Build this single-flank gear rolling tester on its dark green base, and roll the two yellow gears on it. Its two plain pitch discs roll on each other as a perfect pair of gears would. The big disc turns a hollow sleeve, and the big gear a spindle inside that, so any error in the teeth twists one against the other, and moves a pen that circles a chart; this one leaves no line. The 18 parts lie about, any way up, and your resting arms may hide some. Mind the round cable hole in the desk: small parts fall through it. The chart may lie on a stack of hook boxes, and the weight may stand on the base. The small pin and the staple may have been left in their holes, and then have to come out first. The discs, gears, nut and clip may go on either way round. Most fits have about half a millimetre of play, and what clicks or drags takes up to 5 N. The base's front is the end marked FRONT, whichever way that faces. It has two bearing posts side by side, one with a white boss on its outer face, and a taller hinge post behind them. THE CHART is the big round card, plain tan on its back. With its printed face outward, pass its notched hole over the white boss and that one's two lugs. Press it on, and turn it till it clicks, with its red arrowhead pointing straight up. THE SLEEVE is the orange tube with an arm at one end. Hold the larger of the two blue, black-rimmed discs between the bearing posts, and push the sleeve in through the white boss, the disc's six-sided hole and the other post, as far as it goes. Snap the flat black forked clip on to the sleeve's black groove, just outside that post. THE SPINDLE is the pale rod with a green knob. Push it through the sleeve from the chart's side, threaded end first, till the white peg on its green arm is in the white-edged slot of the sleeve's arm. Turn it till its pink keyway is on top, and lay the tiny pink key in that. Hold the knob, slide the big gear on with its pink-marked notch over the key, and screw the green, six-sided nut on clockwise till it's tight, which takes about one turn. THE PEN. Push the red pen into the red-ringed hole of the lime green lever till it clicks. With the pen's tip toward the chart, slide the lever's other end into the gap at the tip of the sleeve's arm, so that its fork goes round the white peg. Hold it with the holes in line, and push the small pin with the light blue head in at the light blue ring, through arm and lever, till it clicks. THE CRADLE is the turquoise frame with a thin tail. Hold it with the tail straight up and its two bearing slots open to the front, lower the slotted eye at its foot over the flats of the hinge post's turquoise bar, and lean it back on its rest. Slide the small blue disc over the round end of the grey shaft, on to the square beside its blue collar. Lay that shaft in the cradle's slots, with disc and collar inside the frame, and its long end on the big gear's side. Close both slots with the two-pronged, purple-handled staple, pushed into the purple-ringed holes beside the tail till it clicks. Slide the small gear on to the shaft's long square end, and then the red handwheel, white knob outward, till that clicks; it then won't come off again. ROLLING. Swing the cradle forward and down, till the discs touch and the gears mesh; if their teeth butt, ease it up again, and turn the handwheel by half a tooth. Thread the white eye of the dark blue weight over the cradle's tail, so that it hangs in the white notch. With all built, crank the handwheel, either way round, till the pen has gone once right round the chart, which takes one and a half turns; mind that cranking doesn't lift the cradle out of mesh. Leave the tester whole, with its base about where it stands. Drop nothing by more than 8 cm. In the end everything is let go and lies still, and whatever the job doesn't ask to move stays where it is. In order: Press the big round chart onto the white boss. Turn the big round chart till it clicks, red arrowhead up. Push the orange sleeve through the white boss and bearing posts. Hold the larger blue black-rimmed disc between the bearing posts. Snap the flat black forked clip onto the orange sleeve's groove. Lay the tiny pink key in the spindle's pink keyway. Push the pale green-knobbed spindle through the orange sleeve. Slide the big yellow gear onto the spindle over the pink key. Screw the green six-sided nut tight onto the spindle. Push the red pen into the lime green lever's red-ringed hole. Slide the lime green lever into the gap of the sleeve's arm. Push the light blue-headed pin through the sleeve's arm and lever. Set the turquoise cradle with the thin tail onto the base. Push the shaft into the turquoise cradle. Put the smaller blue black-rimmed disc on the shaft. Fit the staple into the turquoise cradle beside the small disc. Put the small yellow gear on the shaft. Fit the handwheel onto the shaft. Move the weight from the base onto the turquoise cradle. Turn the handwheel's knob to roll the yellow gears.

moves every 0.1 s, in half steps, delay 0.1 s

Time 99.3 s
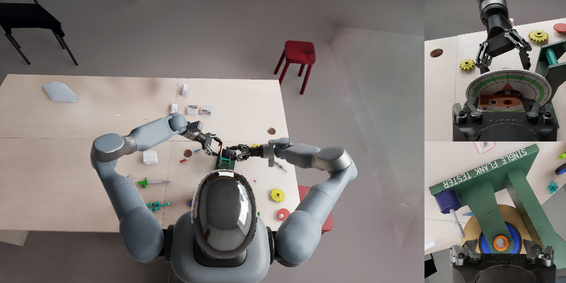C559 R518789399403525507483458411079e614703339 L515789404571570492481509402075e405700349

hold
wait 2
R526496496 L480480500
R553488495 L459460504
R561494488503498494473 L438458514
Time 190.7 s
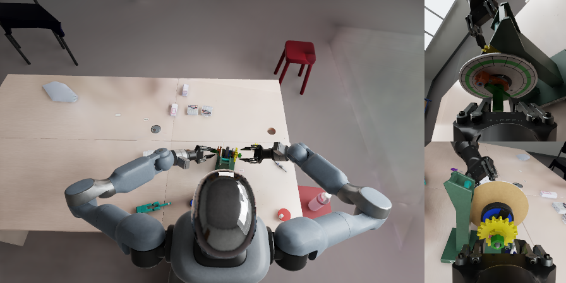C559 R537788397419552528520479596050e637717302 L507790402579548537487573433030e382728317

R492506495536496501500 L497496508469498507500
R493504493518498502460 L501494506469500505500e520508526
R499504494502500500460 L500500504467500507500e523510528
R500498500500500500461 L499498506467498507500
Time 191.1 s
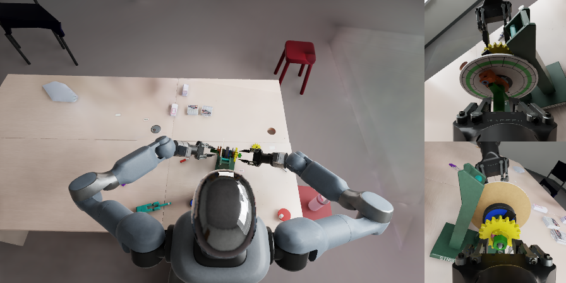C559 R536789397418545536518461590040e638718298 L507790402577559525483557419030e384727322

R500498500500500500477 L499500506467500507500
R500498500500500500477 L499496508467500505500
R500498500500500500477 L497498510467498507500
L495500508467498507500
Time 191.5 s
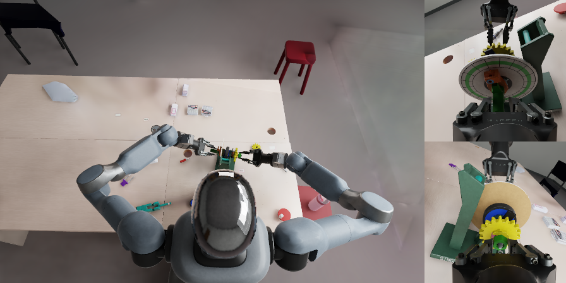C559 R535789396418545536518462590025e638718298 L507790402573568507480531407030e391727330

L499500506467500507500
L497504506482498504469
L497502510496498502469e510510503
L498502500498500500480e502510498
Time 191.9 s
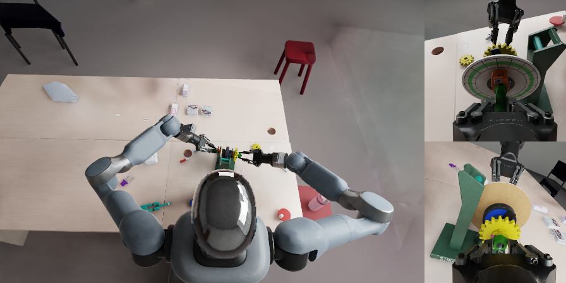C559 R535789396418545536518462590025e638717298 L507789402571570495480514403019e397726337

L498502502500498500483
L498502502500498500483
L498502502500500500483
hold
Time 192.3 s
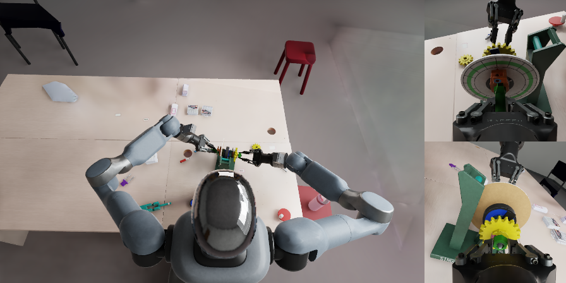C559 R535789396418545536518462590025e638717298 L507789402571570495480513403018e397727336

hold
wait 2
R500500500488500503490 L500500502516500497490
R500500500475500506490 L500500504531500495490
R500502502473500506490 L500498500537498493490
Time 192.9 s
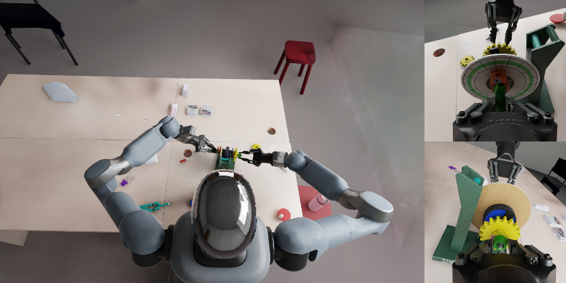C559 R535789396418546533519468593025e638718299 L507789402572569500480521404018e395727334

R500502502472500503490 L500498500539498494490
R500502500471498505490 L500498500539500492490
R500500500473498506490 L500498502537500491490
R500502502471500505490 L500498502537500493490e478520456
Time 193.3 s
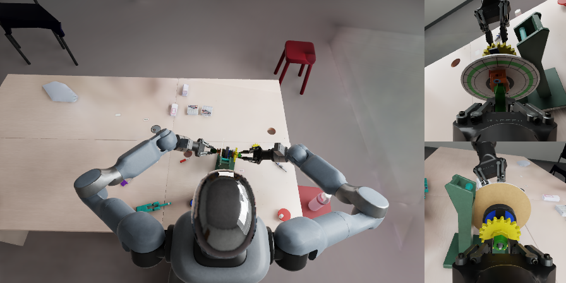C559 R535789396416549523520489597025e636719304 L507789403576562518482548414018e387729325

R500502502471500505490 L500498502537498493490e480522456
R500502500471498505490 L500498502535498491490
R500502500471498505490 L500498502535498491490
R500500502471500505490e482522522 L500498502537498493490
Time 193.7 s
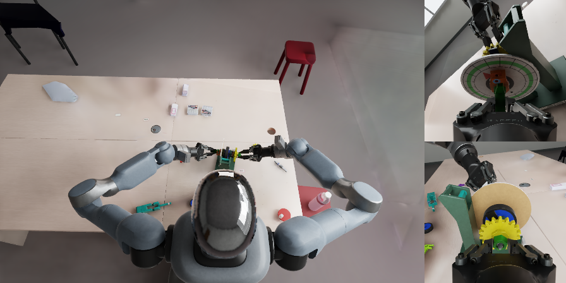C559 R535789396414549514520508598025e634720309 L507789403579553532484568428018e383732317

R500502502471500505490e482522520 L500498502537498493490
R500500500471500505490 L500498502535500491490
R500500500471500505490 L500498502535500491490
R500500500471500505490 L498498504535498491490e502530474
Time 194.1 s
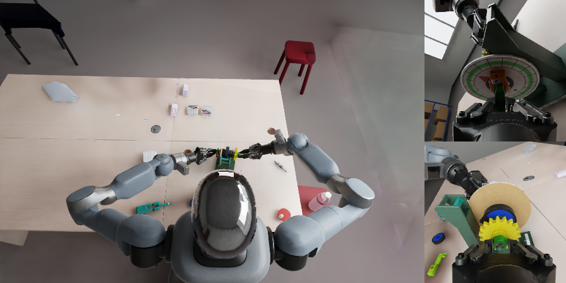C559 R535789396412547502519532593024e630723314 L507789403581535546489587452018e382735311

R500500500471500505490 L498498504535498493490e506534474
R500500500471498505490 L498498504535498491490
R498500500469498507490 L498496504535498491490
R498500500469500507490 L498498504535498491490
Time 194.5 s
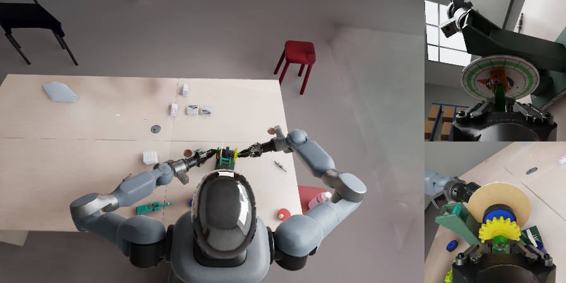C559 R535789396410543492518551584024e625725320 L507789403583517554494597478018e383741307

R498502500471500505490 L500496504537498491490
R498502500471500505490 L498496504537498491490
R498500500469500507490 L497498506535498491490
R500500498482500504490 L497498506518500496490
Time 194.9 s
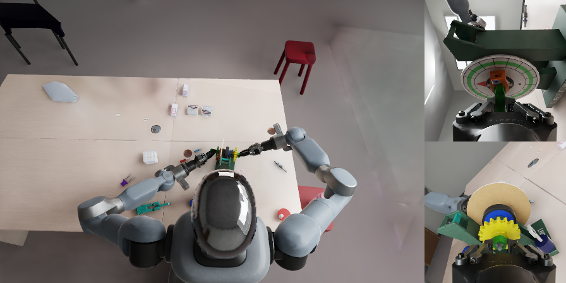C559 R535789396408537484515569571024e620727326 L507788403583497556500600506018e387747306

L497498506
L500496504e503506494
L500496504e503506494
L500494504
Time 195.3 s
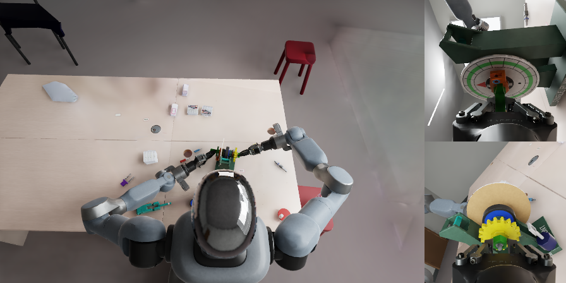C559 R535789396408535482515572567024e618728327 L507788403583493555501599511018e388749306

L500496504
L500496504
L500496502
L500496502
L500496502
L500496502
L500496502
L500496502
R498500500500500500528 L500496502
R498500500500500500528 L500496502
R500502500500500500524 L500496502
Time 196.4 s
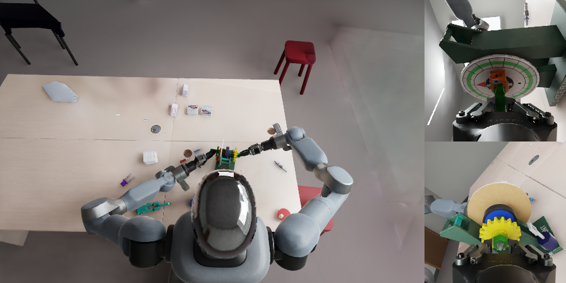C559 R535789396408534482514573567034e618728327 L507788403583493555501599510018e388749306

R500502504502500500508 L500496502
R500502504 L500496502
R502502502 L500496502
R502502502 L500496502
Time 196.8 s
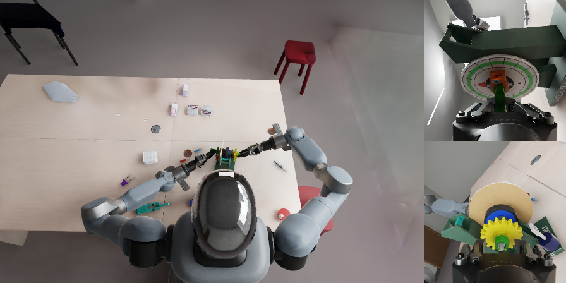C559 R534788396408534481513573567050e619728327 L507788403583493556501599510018e388749306

L500496502
R504500502514506501500 L500496502
R506498503528510505500 L500496502
R507494495533510507500
R503494492533510509500 L500496502
R499494490533508511500
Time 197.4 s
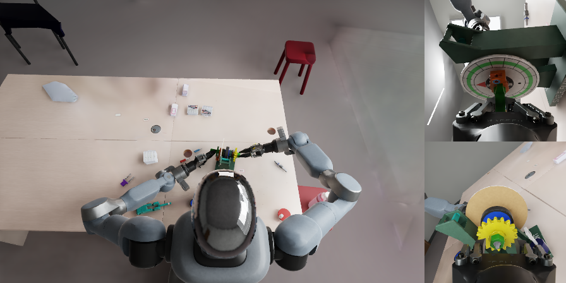C559 R536789397406534496517558580050e624728319 L507788403583493556501599510018e388749306

R497498490533508509500
R497498492531506509500
R497498492531506511500
R498500496533506511500
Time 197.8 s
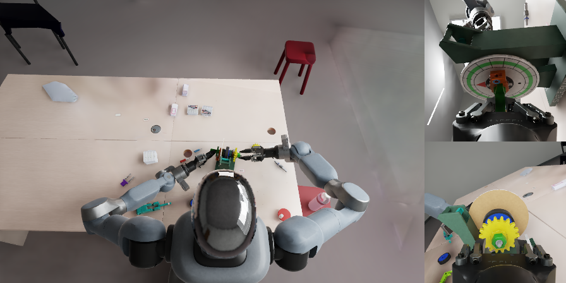C559 R536788397404527509519538591050e629730311 L507788403583493556501599510018e388749306

R499502494533504511500
R498500496533504511500
R500502496533504511500
R498504498533502511500
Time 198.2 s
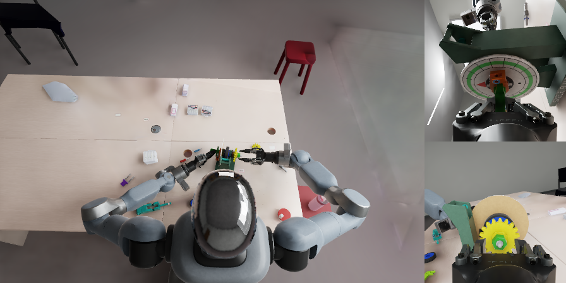C559 R536788396403515518520515597050e629733307 L507788403583493556501599510018e388749306

R496506500533500509500 L500496502
R494504499533500509500
R496504502533500511500e471554491
R498506500518500506460e479542490
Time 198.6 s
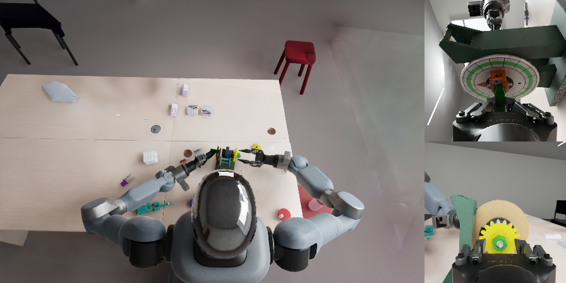C559 R535788396402502520520491598050e627739306 L507788403583493556501599510018e388749306

R502504502502502502460
R504498502500500500461
R500500498500500500478
R500502498500500500478
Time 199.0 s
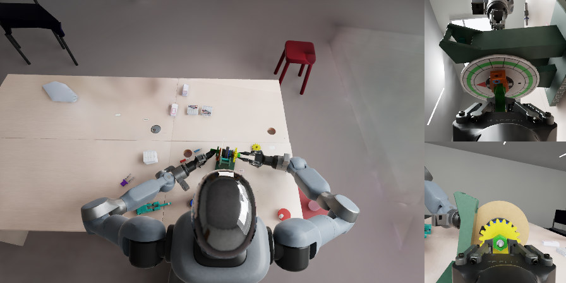C559 R535788396402499520520487597024e624743305 L507788403583493556501599510018e388749306

R500500498500500500478
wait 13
R500502500486500503490
R500500500469500505490
R500500500463498507490
R500500500465498507490e496506498
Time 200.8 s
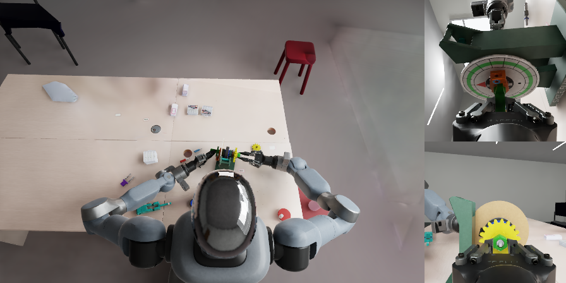C559 R535788396402500521521502598024e624743304 L507788403583493556501599510018e388749306

R500500500465500507490e496508496
R500500498465500509490
R500500498465500507490
R500500500465500507490
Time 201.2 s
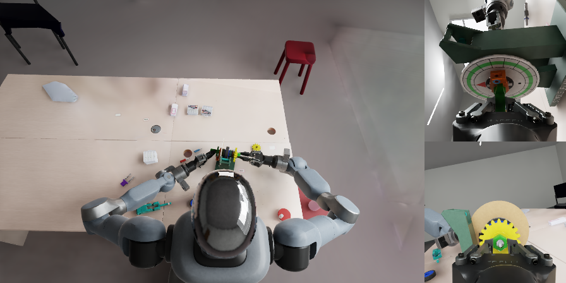C559 R535788396402500521520528594024e624744304 L507788403583493556501599510018e388749306

R498500498465500507490
R498500498463498507490
R500500498463498507490
R498500498465498509490
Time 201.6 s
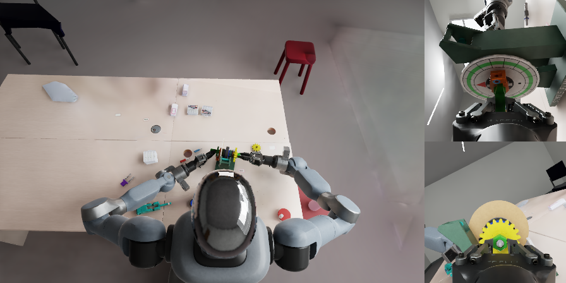C559 R535788397402501521518553583024e625743304 L507788403583493556501599510018e388749306

R498498498465500509490
R498498498463500507490
R498500498463498507490
R498498498465498509490e496508498
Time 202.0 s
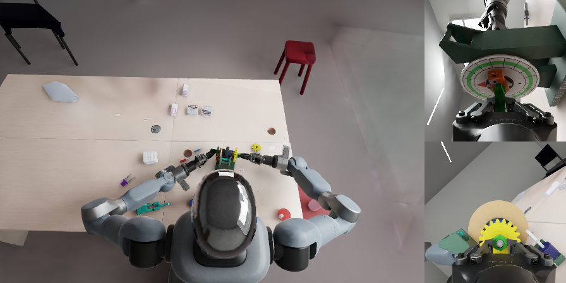C559 R535788397402501521515574566024e625742304 L507788403583494556501599510019e388749306

R496498498465500509490e496508498
R496498498463500509490
R496498498463500509490
R496498498463498509490
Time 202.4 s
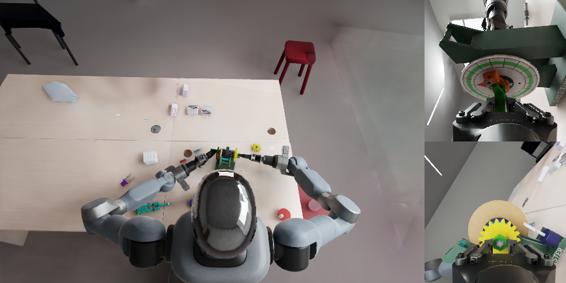C559 R535788397402501521511589544024e625743304 L507788403583494556501599510019e388749306

R496498498465498509490
R496498500465498507490e505480514
R494498499480500504490e505482514
R494498499
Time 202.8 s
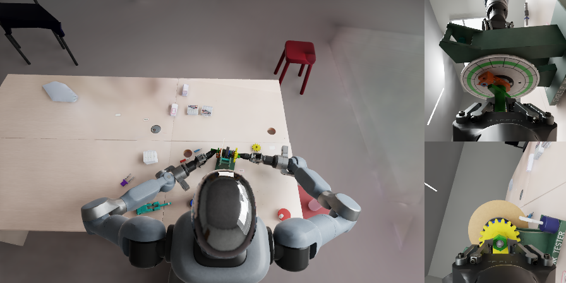C559 R535789397402501520506598521024e625741305 L507788403583493556501599510019e388749306

R496496500
R496498500
R494498499
R496498500
R496498500
R496498500
R496498500
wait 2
R498498500500498502514 L500500500500500500514
R498498500500498502509 L500500500500500500514
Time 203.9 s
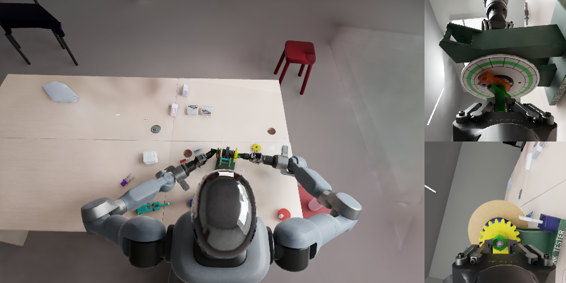C559 R535789397402502520506598520024e626740306 L507788403583493556501599510019e388749306

R498498500500500500506 L500500500500500500511
L507510493
L507512491
L505512490
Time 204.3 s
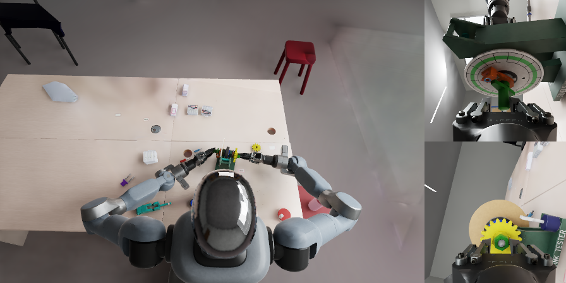C559 R535788396402501520505598519031e626740306 L506786405582492556502599512031e388749306

L505510492
R518502496 L504506496486502503500
R535502493 L502504498478502504500
R539502496 L500492498482502504500
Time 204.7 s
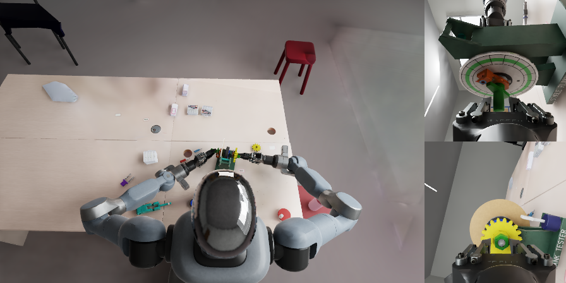C559 R535788396402501519505598520032e626740306 L507789404583498556500600504031e388748305

R538502498e513472509 L502492500486500503500
R532502499e511468513 L502492498488500503500
R530506501 L502496498488502503500
R526504502 L500492500492502501500
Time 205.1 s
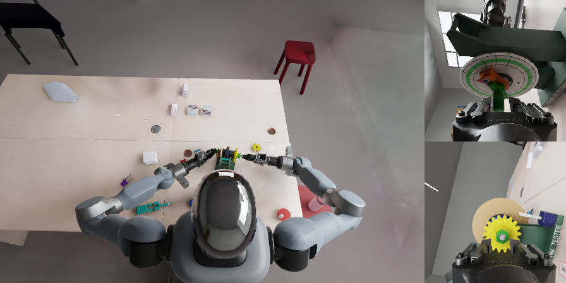C559 R541787394402501519504598519032e628736307 L507789404583507556497600492031e385745305

R524506500 L500494502494500501500
R522506500e505480511 L500498500494500501500
R522506500e505476513 L500496502494500501500
R518504502 L498496502
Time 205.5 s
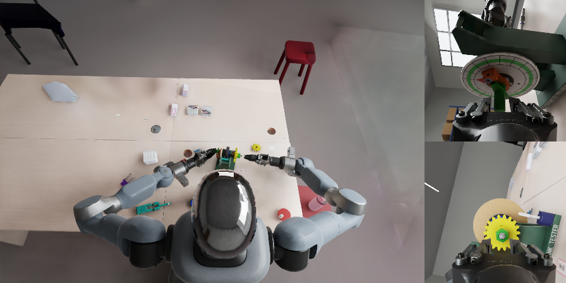C559 R543788394402500519504598519032e629734308 L507789404583511555496599486031e384743306

R514504503 L498494502484502503500
R510504505 L500498502469502505500
R510502505e501484512 L500488504469502505500
R510502503e503480514 L502490500469502505500e495490506
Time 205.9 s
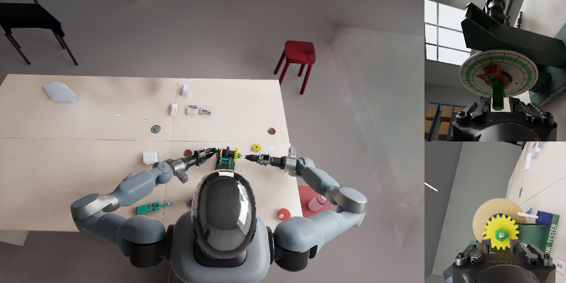C559 R544788394402501519505598519032e629732308 L506790404583520553493596473031e383741306

R506502501 L500494502469502507500e499494508
R506502503 L502492502467502507500
L502492504484502503469
L502490504500500500469
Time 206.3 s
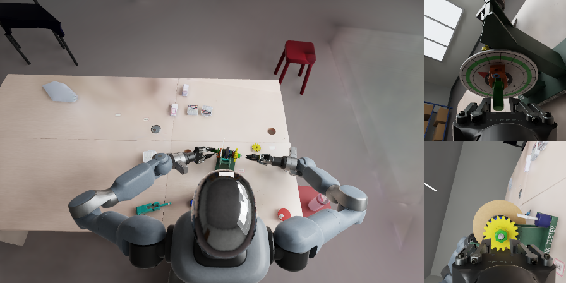C559 R545788394402501520505598520032e629730310 L506789404582537544488585450026e383739309

L500498500500500500479
L500496502500500500483
L500496502500500500483
L500496502500500498483
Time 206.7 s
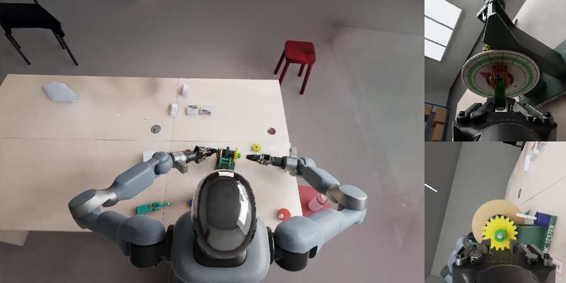C559 R545788394402501519505598519032e629730310 L506789404582538543488585449018e383739309

L500496502514500495490
L500494502529500493490
Re499486514 L500496502531498493490
Re499482516 L500496502531498493490
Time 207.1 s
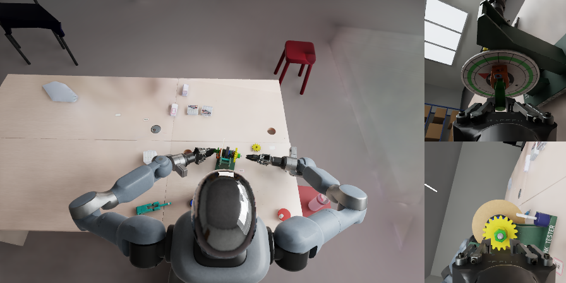C559 R545788394402501520505598519032e629729310 L506789404583529548490592461018e383740307

L502496502533500493490
L502496502533500491490
L500496502531500491490e517534486
L500496502531500493490e519534486
